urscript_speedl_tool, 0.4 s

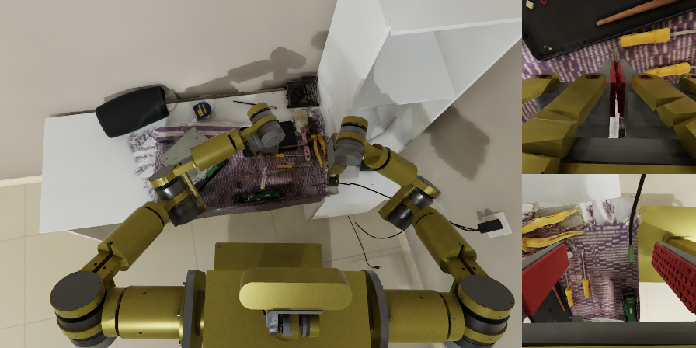R 230 1116 371, 0 100 1, 2 1 -100, 78. L 31 1195 443, 8 100 0, 99 -8 -14, 2. Camera 1241, 1 95 30, 100 -1 0

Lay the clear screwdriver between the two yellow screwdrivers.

speedl(in_tool([0.000, 0.000, 0.000, 0.00, 0.00, 0.00]), a=5) # right
rq_move(13) # right
speedl(in_tool([0.001, 0.011, 0.002, -0.06, 0.20, -1.93]), a=5) # left
rq_move(255) # left
